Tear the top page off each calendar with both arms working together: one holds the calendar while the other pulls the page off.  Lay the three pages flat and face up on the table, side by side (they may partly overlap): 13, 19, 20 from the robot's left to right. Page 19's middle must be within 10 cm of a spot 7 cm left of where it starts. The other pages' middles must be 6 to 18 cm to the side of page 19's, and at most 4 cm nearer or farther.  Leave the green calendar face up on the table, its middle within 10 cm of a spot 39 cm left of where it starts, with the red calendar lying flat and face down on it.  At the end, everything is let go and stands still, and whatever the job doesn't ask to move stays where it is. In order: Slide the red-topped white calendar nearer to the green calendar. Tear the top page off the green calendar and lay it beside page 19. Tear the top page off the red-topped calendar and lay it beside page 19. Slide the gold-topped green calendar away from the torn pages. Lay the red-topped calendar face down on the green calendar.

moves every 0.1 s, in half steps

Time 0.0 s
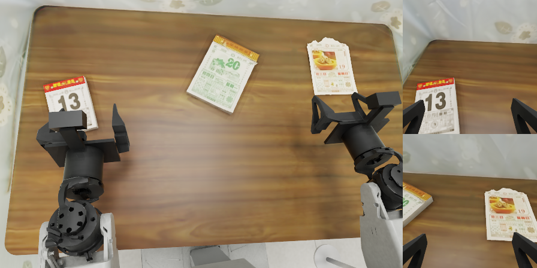C576 R587626303491539592599500510089e598609144 L462622291489536593599502511089e485610134

L480516518497494492500
L466528536496490483500
L457530545496486483500
L464520552498486482500
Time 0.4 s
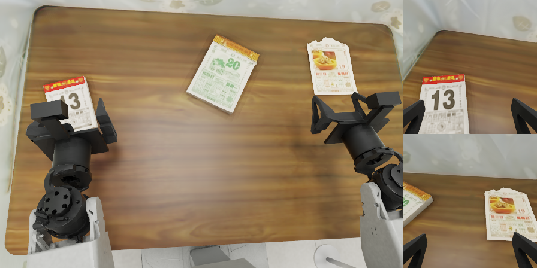C576 R587626303491539591599500510089e598609144 L453629295485541590598494519089e487613141

L462526550496486479500e501522566
L464524550496488481500e491520563
L460526548494490483500
L454524547496486483500
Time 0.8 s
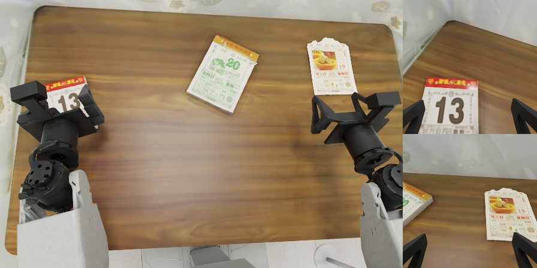C576 R587626303491539591599500510089e598609144 L445635302483546587595483528089e487616151

L464522548498488484500
L488512535499494488500e486508539
L493508529499496490500e477506528
L483510524497496492500
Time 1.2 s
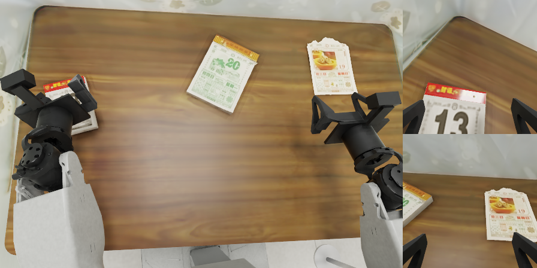C576 R587626303491539591599500510089e598609144 L441640309482549585590474534089e486618160

L475508523497494494500
L489502525501496494500
L498502522501498494500e482502518
L502502518501500494500e477502511
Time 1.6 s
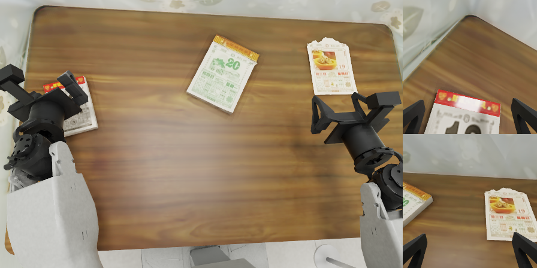C576 R587626303491539591599500510089e598609144 L436643311480552583587471540089e485619165

L496500516500500496500
L488496515500498498500
L494496517500498496500
L500498518
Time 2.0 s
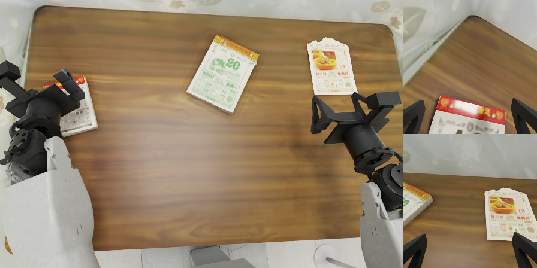C576 R587626303491539591599500510089e598609144 L433644313479553582586470541089e483619167

L503496512e485500506
L505494509e486500502
L503492506
L505492507
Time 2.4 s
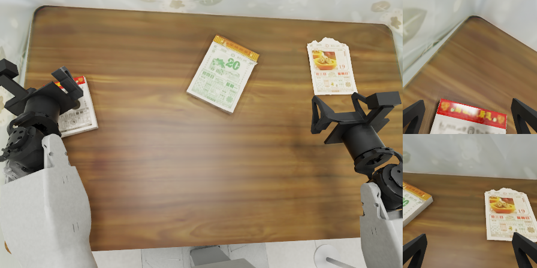C576 R587626303491539591599500510089e598609144 L432644314479553582585469542089e481619167

L506494505
L507494505
L506494505
L504498502
L504498502
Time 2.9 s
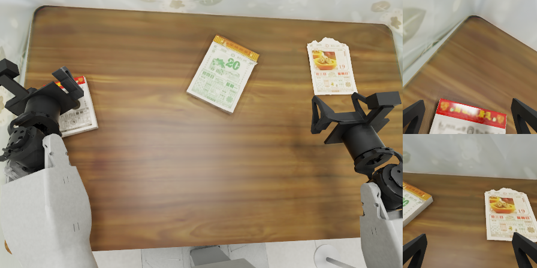C576 R587626303491539591599500510089e598609144 L432644314479554582586469542089e481619167

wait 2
L502518504
L499538506
L506540503
L510532497
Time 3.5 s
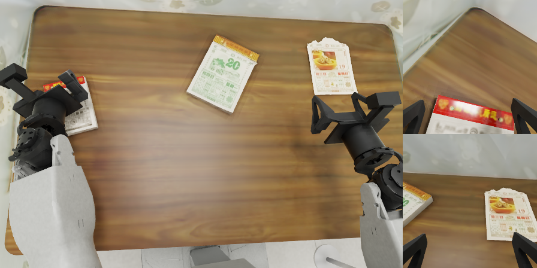C576 R587626303491539591599500510089e598609144 L433650315479554582586469542089e481619168

L521514494
Re516500502 L531506491
Re518500502 L552506484
L567506479e518496466
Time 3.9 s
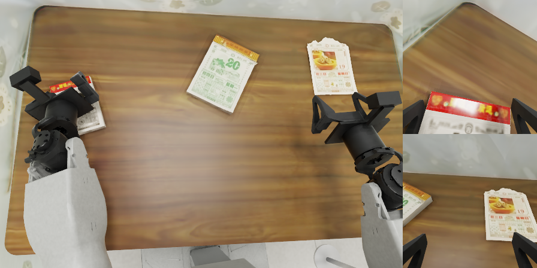C576 R587625303491539592599499510089e600609144 L440650314479553582586470542089e485619166

L575506476e518494462
L573506476
L553506478
L557504480
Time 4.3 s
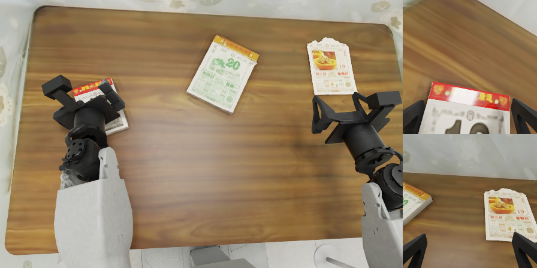C576 R587625303491539591599499510089e600609144 L453651310479553582586470541089e489618160

L569504480e510494469
L565504481e499494470
L561506479
L553504476
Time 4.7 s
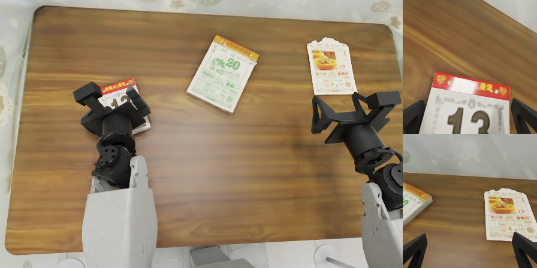C576 R587625303491539591599500510089e600609144 L467651308480553582586470541089e492617155

L551502480
L567504481e498494478
L569504480e493494477
L555502480
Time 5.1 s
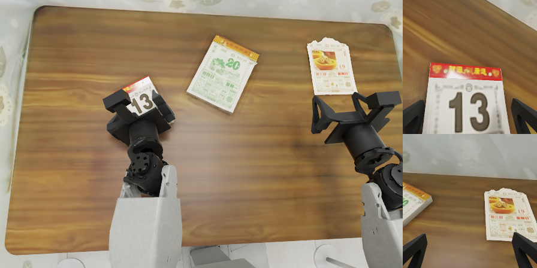C576 R587625303491539591599500510089e600609144 L481651305481553582586469540089e494616151

R484502498511496489495 L547504479
R468504494523492478495 L557504478
R459512487523488472493e540488484 L558502482e491498487
R467516486523490470500e540490488 L548504485e479500490
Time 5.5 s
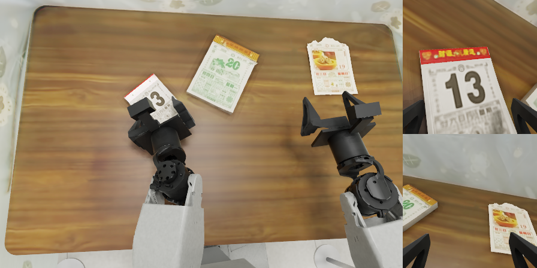C576 R580625302490525596598484514082e604608142 L493651301481554582586468541089e496615148

R467512490525490471493 L507480493
R465512490523490472495 L480456498
R463512490523488472493 L506456521499514506490
R465510492525490473495 L530476540499526512490e441514540
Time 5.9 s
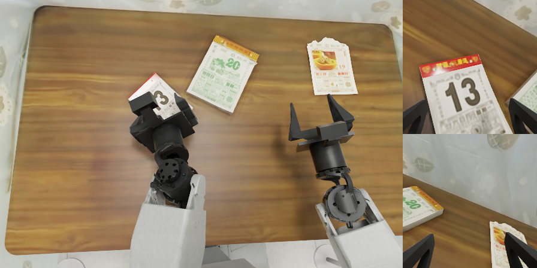C576 R572626300487509599591462516072e609607142 L494645303483553583588471537082e492616150

R468510494523490472493 L540490555498532516484e431518559
R466510496519490474495 L537492561500532516489
R478506500512494483500 L521494543501520512495
R480506500512494481495 L521494543499520512489
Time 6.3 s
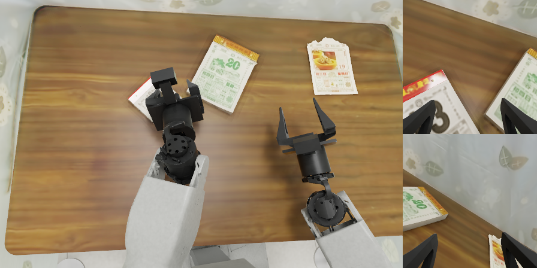C576 R566628298482499598583446515065e612607144 L501643313494553585596480519065e481618161

R472508497515492476495 L539500545496528514489
R476510497508492481500 L532500540499524512494
R478510500506494483500 L521492547502520514489
R472510501509494477500 L529498550500526516488
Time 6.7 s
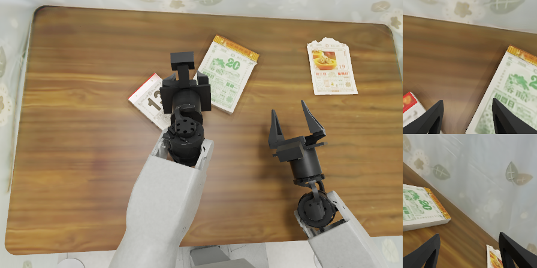C576 R560629297476495597574434514061e614608147 L510643321505553585599488502047e475619171

R476510501504496480500 L530500540497522512494
R478512502502496480491 L523492547499522512489
R474514499503494474491 L530494552500526514489
R478510502502496480500 L524498541499522512495
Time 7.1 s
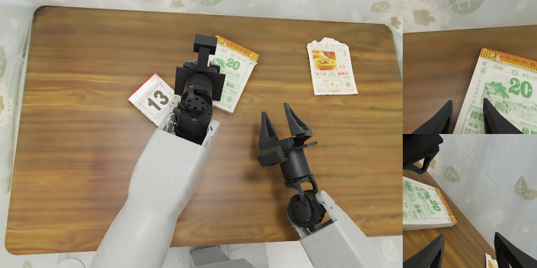C576 R555631297472496596564424515052e616608149 L518643328516555582599495485032e470619182

R479514504498498478500 L519494546498520514489
R470520503495496469500 L533498550498528516489
R460524501492494467491 L538500555496534518483
R465522504492496467491 L524490557498530518490
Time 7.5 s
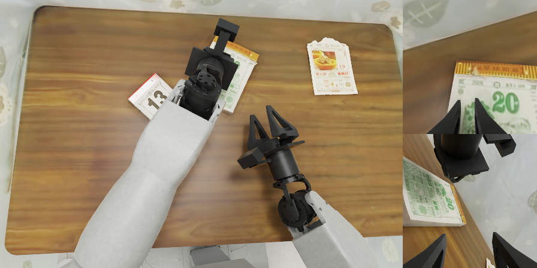C576 R548636296469507595545413521046e617609152 L528644337528559575593504462012e463616199

R467522504490498465491 L514492554496526518494
R465522506488498464500 L513498546494526515500
R465520506488498466493 L514504536492526515500
R467516508490498467495 L509506531490524515500
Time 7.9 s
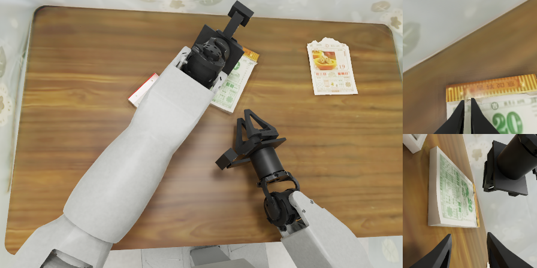C576 R540643296471524593521407530036e616611157 L533644344536566566582510444007e458610214

R471516509491500469493 L501504528490520515500
R475514509493500473500 L497500526493516511500e469462563
R481510508495500477500 L498498520495514509500e472466551
R491506507497500488500 L492498513497508506500
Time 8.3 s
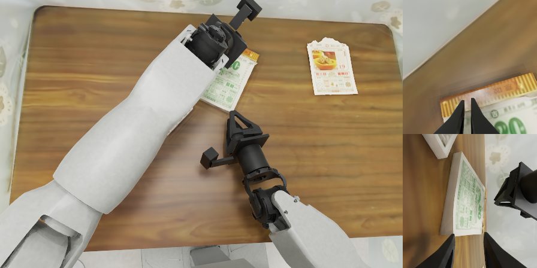C576 R534645297475533591504407535030e616613163 L535645347540572557574512434007e453604225

R493504505497500490500 L490498515497504506493
R494510503497500488500 L497506506495506506493
R490508503497500488500 L499508506495508506500
R491506505497500490500 L497500510497506506500
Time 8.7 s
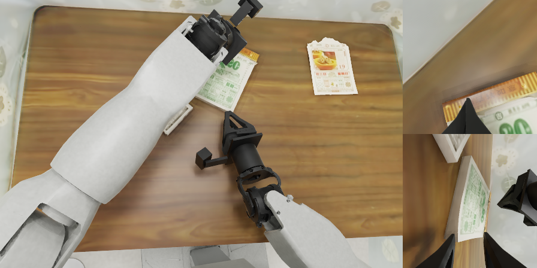C576 R532647297477537590498407537030e615614166 L535646348540574554571513430000e453602229

R491506505495500489500 L497500512497506506500e484476530
R491506505495500487500 L497502510495508506500e484474530
R495502506499502492500 L493498509
R501500506 L489494511
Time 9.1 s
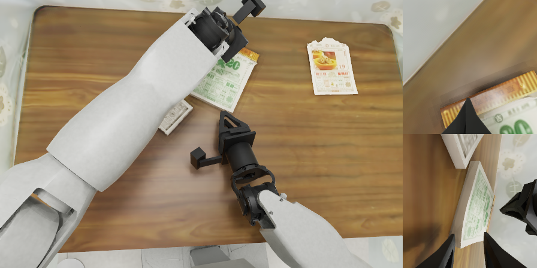C576 R530648297479541589491409540030e615615169 L537647349541577549566513426000e451598234

R504500504 L493498505
R504500502 L494502501
R504498502 L494504499
R504498502 L496502500
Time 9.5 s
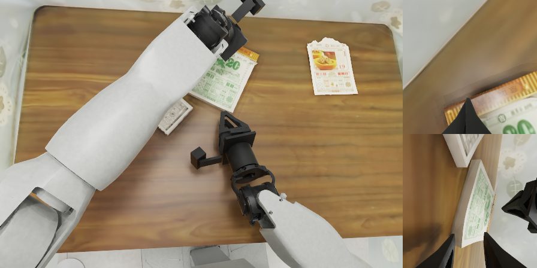C576 R531649297480541589491409540030e615615169 L536646349540577550567513426000e451598234

hold
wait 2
Le520518482
Le542534468
L507508493e555542460
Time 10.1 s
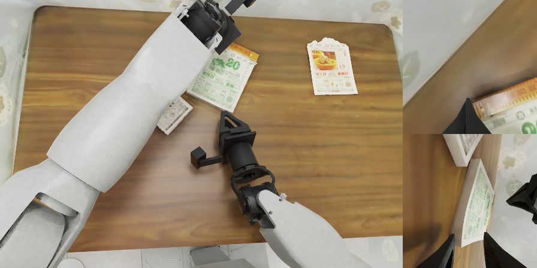C576 R531649297480541589491409540030e615615169 L532644352538576552568516428000e455601231

L522516480e563542459
L512508487e571542458
L494500501e573538458
L487498505e577534460
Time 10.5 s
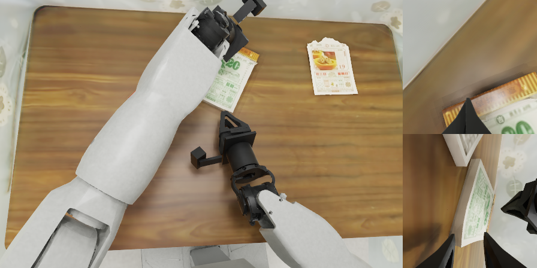C576 R531649297480541589491409540030e615615169 L536645350540576551566514426000e466607225

L490504499e583532459
L497510492e589530458
L501514490e591526458
L497510494
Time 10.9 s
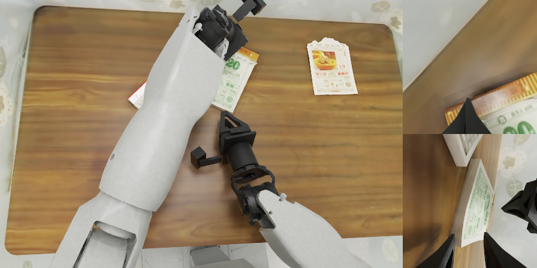C576 R531649297480541589491409540030e615615169 L537646349541576550566513426000e477611221

L488506499
L475502503
L477502505
L492504501
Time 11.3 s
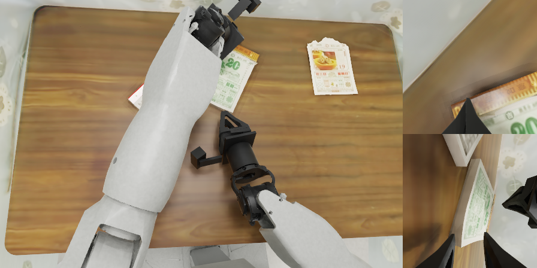C576 R531649297480541589491409540030e615615169 L534646350539577551567514427000e479611220

L500504496
L504502496
hold
L496500502
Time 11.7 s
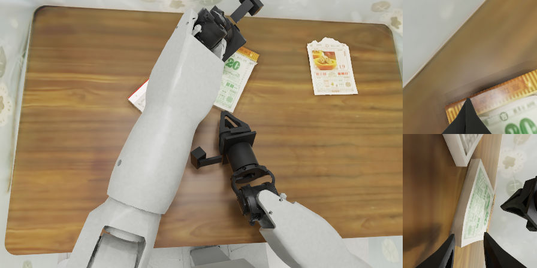C576 R531649297480541589491409540030e615615169 L535647349540577550567513427000e481612219

hold
hold
R499506510 L498518500
R496514520 L500538500
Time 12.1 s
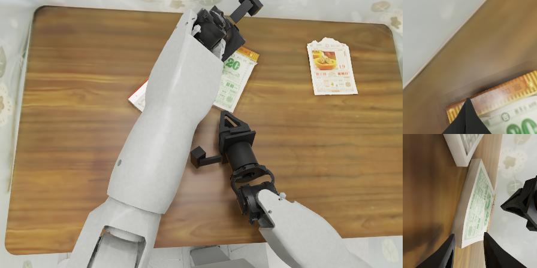C576 R531649298480541589490409540030e614615169 L535648350540577550566514426000e481612219

R495516526 L499542494
R495514528 L499536490
R495512526 L497528492
R493510523 L495532489
